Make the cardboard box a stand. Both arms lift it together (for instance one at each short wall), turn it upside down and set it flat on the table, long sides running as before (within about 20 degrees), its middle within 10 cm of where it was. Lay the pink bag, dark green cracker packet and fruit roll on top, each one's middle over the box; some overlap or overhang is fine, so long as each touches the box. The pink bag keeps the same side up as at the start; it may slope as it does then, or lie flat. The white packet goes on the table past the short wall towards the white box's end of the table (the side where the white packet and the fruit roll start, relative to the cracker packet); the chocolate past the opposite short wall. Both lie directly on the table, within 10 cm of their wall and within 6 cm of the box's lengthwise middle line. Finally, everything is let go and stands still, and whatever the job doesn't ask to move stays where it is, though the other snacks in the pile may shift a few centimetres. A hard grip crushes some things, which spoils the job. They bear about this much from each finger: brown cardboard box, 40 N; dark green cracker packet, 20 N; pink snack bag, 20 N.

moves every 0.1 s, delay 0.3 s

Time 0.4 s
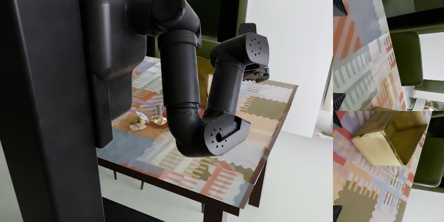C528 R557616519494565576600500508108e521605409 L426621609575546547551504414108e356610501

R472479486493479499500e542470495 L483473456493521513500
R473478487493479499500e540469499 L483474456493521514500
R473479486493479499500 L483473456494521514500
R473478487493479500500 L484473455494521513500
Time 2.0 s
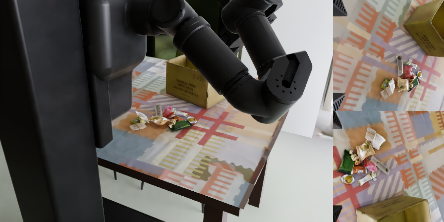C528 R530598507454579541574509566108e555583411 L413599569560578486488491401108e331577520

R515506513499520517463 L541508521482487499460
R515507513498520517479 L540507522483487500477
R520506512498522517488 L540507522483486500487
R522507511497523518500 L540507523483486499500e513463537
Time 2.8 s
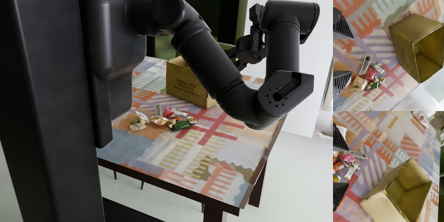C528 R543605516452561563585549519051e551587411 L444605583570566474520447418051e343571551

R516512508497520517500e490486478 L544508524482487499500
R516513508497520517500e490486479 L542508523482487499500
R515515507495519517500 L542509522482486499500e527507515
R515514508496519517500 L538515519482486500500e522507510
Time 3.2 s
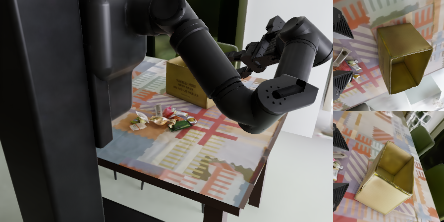C528 R550607521458550576572569494051e548585406 L462609593576558472535426442051e356575561

R515513509497520517500 L534520517482487501500
R509521517497517520500 L529527513482487500500
R503529524498513522500 L525531510482487500500
R499535531499511523500 L522536507481487501500
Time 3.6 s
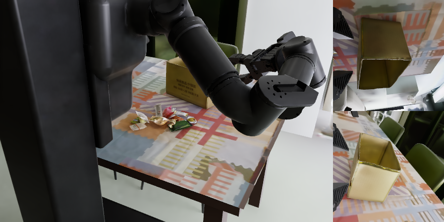C528 R557611525470546584549582473051e545583401 L478614601583550474543414472051e366580566

R497537536499510523500 L522537507481487501500
R496538538500509524500 L521537507481487501500
R497537538500509524500 L522536507481488501500
R497537537500509524500 L522535506481488501500
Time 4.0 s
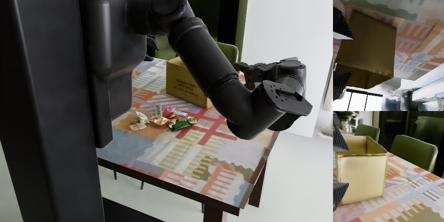C528 R558624537472538588515592465051e545588406 L488626606587543479545411503051e373587565

R497536538500509524500 L521534507482487500500
R497526529500507517500 L515527504487491500500
R498516521500504511500 L510518501491495501500
R500505511501502505500 L505507502496497501500e508509494
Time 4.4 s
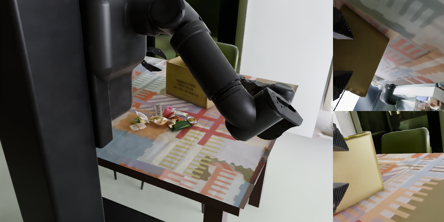C528 R558640551472529592478591464051e546596416 L497639610591539484542416535051e380594563

R500501505 L502503500e504507495
R499498502
R499498502
R499498501
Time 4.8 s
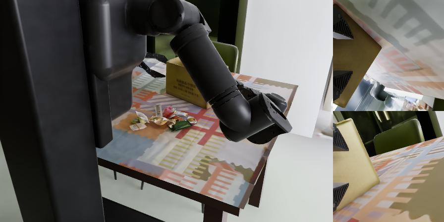C528 R557644556473527593468588465051e545601422 L499644610591539486541419543051e384598561

R499498501
R500499501
hold
hold
hold
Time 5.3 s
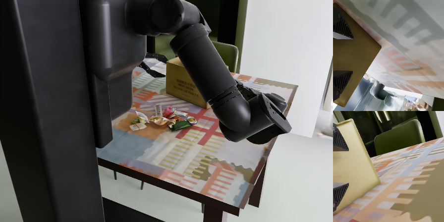C528 R557644556473526593468588466051e544602423 L499644610591538486541419543051e384599560

hold
R493500507 L508500493
R486500514 L515500486
R483499515 L516498483
R486499512 L512498487
R490499508 L508499492
R492499506 L507500493e504508494
R496499503 L504500496e504507494
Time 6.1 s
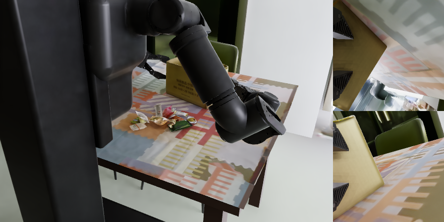C528 R552644561473526593468588466051e543604425 L505644605591538486540419543051e384601559

R497499502 L502498497
R497494501 L502493497
R497489501 L502489498
R497482501 L502482497
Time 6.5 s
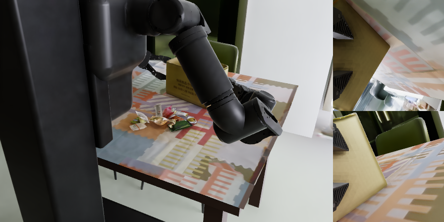C528 R551644563474526593468588466051e542605425 L506644604591538487540419543051e384602557

R497479500 L502478496
R497485500 L502484496
R497494499 L502493496e502504496
R496499499 L501498496e503505496
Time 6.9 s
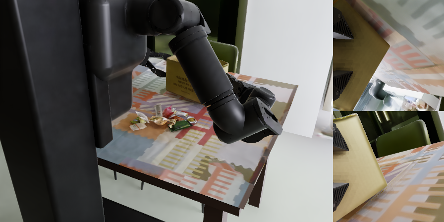C528 R551639563474527593468588466051e542604425 L506639605591539487541420543051e383602557

R497499499 L502499496
R497499500 L502499496
R497499500 L502499496
R497499500 L502498497
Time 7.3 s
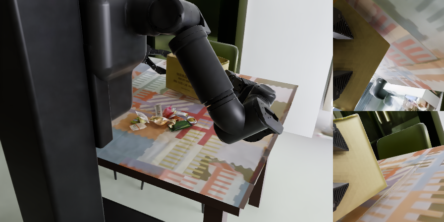C528 R551637563474526593468588466051e542604424 L506637604591539487540419543051e383603557

R497499500 L502498497
R497499500 L502499497
R498499500 L502499497
R498499500 L502499497
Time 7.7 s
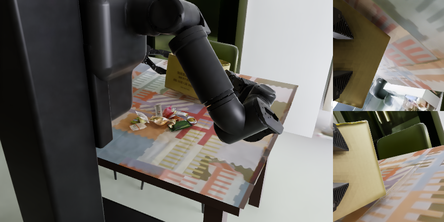C528 R551638563474527593468588466051e542604424 L506637604591539487540419543051e383603556

R498499500 L502499497
R498499500 L502499497
R498499500 L502499497
R497491501502499499500 L502491497501501498500
R497484501504499497500 L503484496503501496500
R497480502508499494500 L502480496507501492500
R496481501510498491500 L501481495510501490500
R495483500513497489500 L500483494512502487500
R496484501516495487500 L500484493514502485500
R496488501517493486500 L499488492515504484500
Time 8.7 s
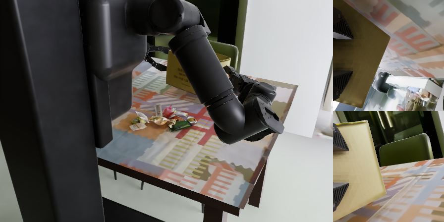C528 R551631563475520595476594474051e542604423 L506631605594531490533412535051e381603556

R498488503518492485500 L500488491516505483500
R498489503518490484500 L500490492517506483500e514504500
R498491504518489484500 L500491492517506484500e516502503
R498493505517487483500 L500494492517507485500
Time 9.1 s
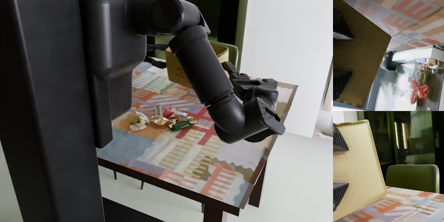C528 R551625563470502595498600498051e544604426 L506625604599511492512401512051e382603555

R498494505517487483500 L500495492519509486500
R499496506516487482500 L502497492520510488500
R498498506516487482500 L503498494521510489500
R498498506515487481500 L503500494522511490500
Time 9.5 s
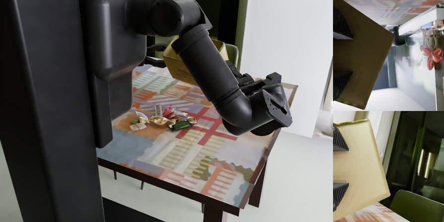C528 R551622564453487587520595525051e549602435 L504622601598491482488402485051e388602558

R498499505515488480500 L504500494523511491500
R497499505515489478500 L504500495524511492500
R496500504514489478500 L504501496525512493500
R495501504513491477500 L505501497526512495500
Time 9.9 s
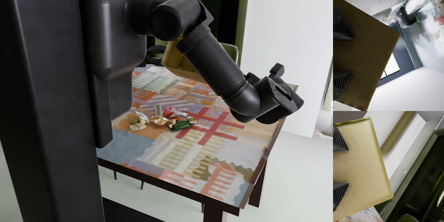C528 R551622564434484573537578551051e555599446 L504621599592485464470415458051e398597563

R495501504513492477500 L505500498527511496500
R495503502514493476500 L504500498528510496500
R496503502514494476500 L504501498529509496500
R497503501514496477500 L502502498529508497500e504492504
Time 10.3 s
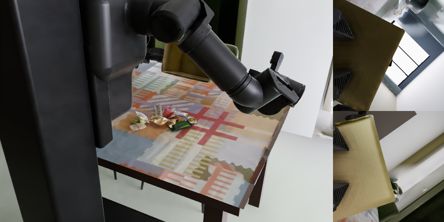C528 R550622565421496561551551569051e558597453 L503623598583496445455437437051e411591567

R497503500514497477500 L502503498529507497500e489497505
R495504498513499477500 L502500499529506496500
R495504497513500477500 L502501498529506497500
R494504496514501477500e495504481 L502501497529505496500
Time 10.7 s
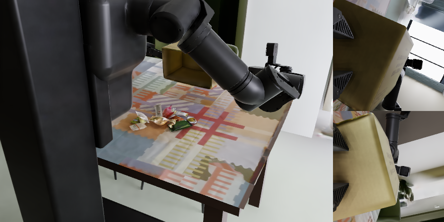C528 R550624564419513557558517580051e558596452 L503625598577517439445469422051e415586569

R494505496514502477500e494505479 L502502497529504495500
R494504496515504479500 L502502496528503494500
R494504495515504479500 L503502495527503493500
R493505494515504479500 L502502494526502492500
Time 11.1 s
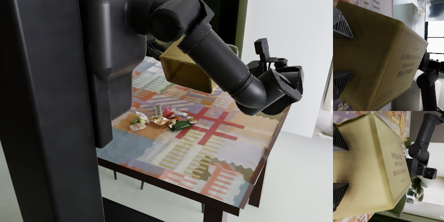C528 R549627563427528563560481578051e558597445 L502627599575540447441504419051e404586571

R493504494515505480500 L502502494525502491500
R493505494516505481500 L502503494523501489500e477509493
R494505494516505481500 L502503493523501488500e479511491
R494506496517504483500 L501506493521500487500
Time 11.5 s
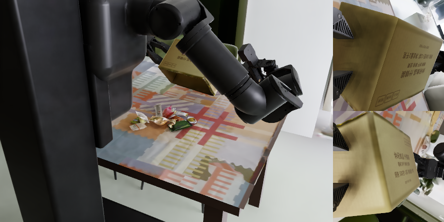C528 R549629562443534575555448566051e555598436 L502629601579551465443540428051e393586571

R494506497518503483500 L501506494521500486500
R495511497516502485500 L501511492518501487500
R496514498515502487500 L501513491515502487500
R496516499512501491500e484515509 L500516492511502489500
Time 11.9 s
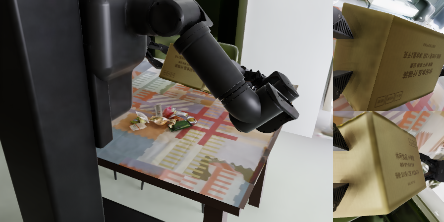C528 R548633561458529586540421546051e550600430 L503633601587546484453570446051e385589568

R496517499509499494500 L500519492508501492500
R498513501506499496500 L501515493505501494500
R498510502504500497500 L501512493502502496500
R496506501503499499500 L501508495
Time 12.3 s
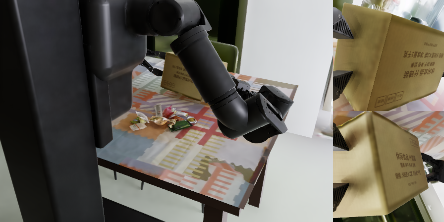C528 R547640560463520591527409531051e545605432 L503639601593535492465585460051e384592566

R496503501 L501505494
R497501500 L501503496
R496500499 L500502497
R501499495 L495501502
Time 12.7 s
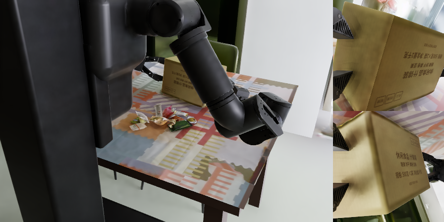C528 R548644560464518592525407528051e544607434 L503643600594532492467587462051e386594565

R507498491 L490500507
R508499493 L491499508
R505500497 L495498507
L497498503
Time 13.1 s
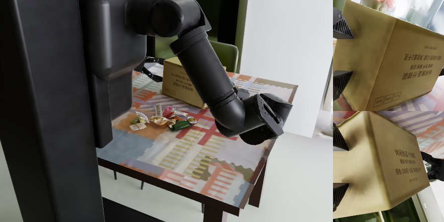C528 R548644558462517591525407528051e544606435 L501644600594532489467586462051e387594565

L497498503
R502500499 L497499504
R502500499 L498499504
L498499503
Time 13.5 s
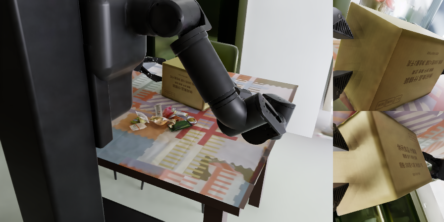C528 R549644558463517591525407528051e545606434 L501643601594532490467586462051e387594565

L499499502
hold
hold
hold
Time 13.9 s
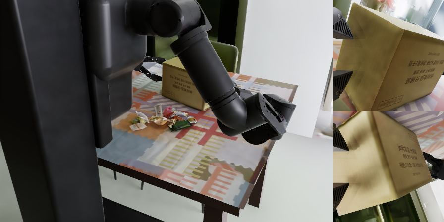C528 R549644557463517591525407528051e545605434 L500643601594532490467587462051e387593565

hold
R502496492498498497500 L491494503503503502500
R505492484497496495500 L482487505506505503500
R501491475493492490500 L471484499512511506500
R494494470489488485500 L466486486515516508500
R488494470489487483500 L467487477517518509500
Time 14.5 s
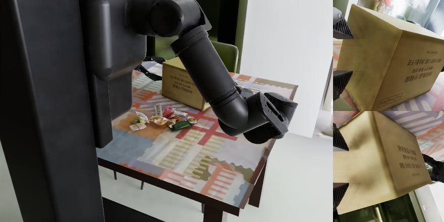C528 R551642555461520590521407530051e548603432 L496641603593534488464587467051e384591567

R485495471489487483500 L470491470517518509500
R480497472489486484500 L476493463517518509505
R478497474489486484500 L478495460517518509505
R476498476489486484500 L482496458517519509506
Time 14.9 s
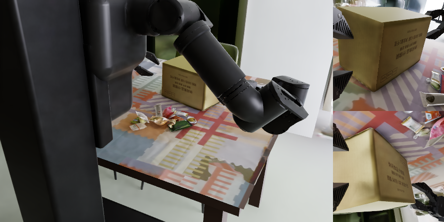C528 R547639543454544577493411546051e554593424 L483637594583550477448586498051e376583569

R474498477489486484500 L484497458517519509500
R473499479489486484495 L487498456516519509500
R471499481489486484495 L488499455516519509500e496500498
R469500482489486484500 L490500455517519509500e501503499
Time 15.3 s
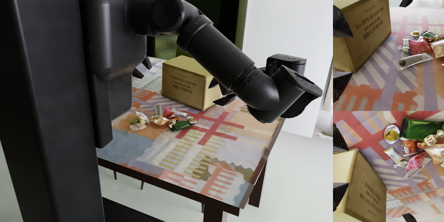C528 R539639533453566559463425555051e561583420 L475636579568567471441574533056e368579568

R469499484489486484500 L493501453516519508500
R468499485489486484500 L495502452516519508505
R468500487490486485500 L497503453516519508505
R467500490490485485500 L499503452516519509506
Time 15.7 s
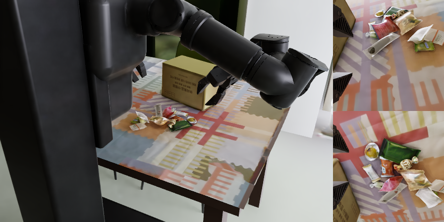C528 R528639526463584538437447556046e566576424 L470636562550583474444554563056e369578569

R466500493490485485500 L500505453516519509500
R463501496491485486500 L502507452516519509500
R463503496491485486500 L502509453516519509500
R465508496491486487500e493516553 L504513455515519509500
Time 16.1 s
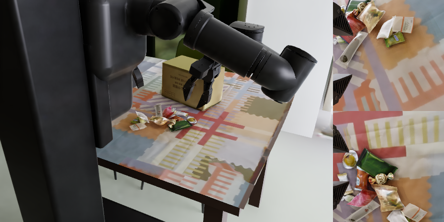C528 R518641520480597516417474549046e567580436 L469638544533593486458528586062e380581571

R466512497492487488500e505490559 L506517459515518509500
R481513497495492492500 L505517473508511505500
R491511499499496497500 L503516485502504502500e517492503
R497508499 L500510496e506488506
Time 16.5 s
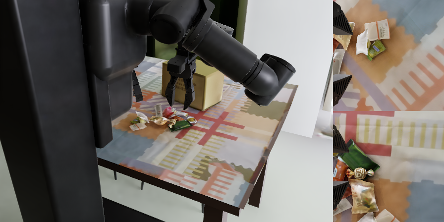C528 R505644517497600501406497535046e564589453 L472643528519598502480502598063e398585572

R497503498e503494503 L499503500
R497501498e504494503
hold
hold
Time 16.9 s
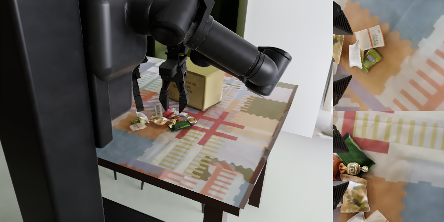C528 R503647517500600500405500532046e565587460 L472647524517598503483500599063e407584572

R499500498
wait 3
R499515499500502500495 L502514500
R498530500500504500495 L505528501
R499530497499503500490 L502529500
R498522497499501500493e502496504 L501521500e502501499
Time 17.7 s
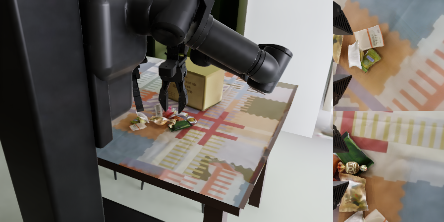C528 R503649518500600501406500533045e566586460 L473649524518598504483499599063e407585572

R499514499499500500490e505492507 L501514500499500501495e502497501
R504509501500500499490 L501510502500500501495
R503505502500500499490 L500506502501499500490
R502502501500500500490 L499502500500499500490
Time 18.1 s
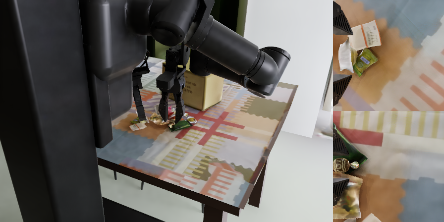C528 R502659517500600500406500535035e565587460 L474658524517598502483501599062e407587570

R500500502500500500490 L498501500500500500490
R500500502500500500490 L499501501500500500490
R501500502501500500490 L499501500500500500490
R501499502501500500495 L499500500500500501490
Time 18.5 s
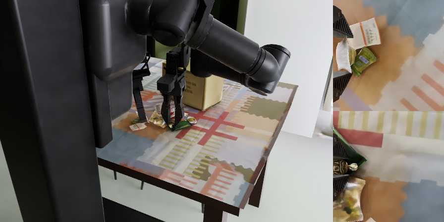C528 R502660517500600499406500535024e566586460 L475659525518598503483500599051e407587570

R501499501500500499495 L499500500500500501490
R501499501500500499495 L500500501500500500490
R499500501500500500505 L500500500500500500490
L500500500500500500495
